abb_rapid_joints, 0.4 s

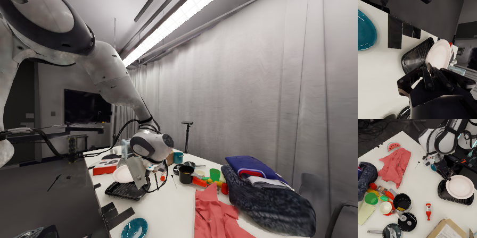R joints -13 12 15 -141 55 130 -53, 426 148 119, -11 66 -74, -13 73 67, 11. Camera 182 -409 480, 72 69 -3, 69 -72 2
MoveAbsJ [-12.9,11.6,14.8,-140.8,54.7,130.4,-52.8], vmax, fine, tool0;
g_MoveTo 11.3;

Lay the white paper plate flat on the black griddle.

MoveAbsJ [-11.4,13.3,15.2,-141.3,54.3,135.5,-52.4], vmax, fine, tool0;
g_MoveTo 0.2;
